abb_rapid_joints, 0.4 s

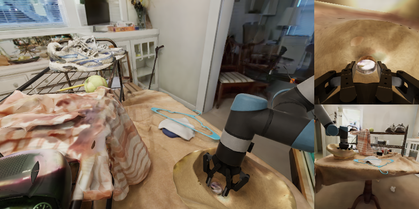R joints -183 -85 142 -149 -72 98, 369 192 41, 5 30 -95, -98 18 0, 41. Camera 381 525 523, 45 -72 -52, -85 -52 -2
MoveAbsJ [-182.7,-85.3,141.8,-148.5,-72.3,97.8], vmax, fine, tool0;
g_MoveTo 40.8;

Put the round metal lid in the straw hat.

MoveAbsJ [-182.6,-85.3,141.6,-148.6,-72.3,97.9], vmax, fine, tool0;
g_MoveTo 6.2;
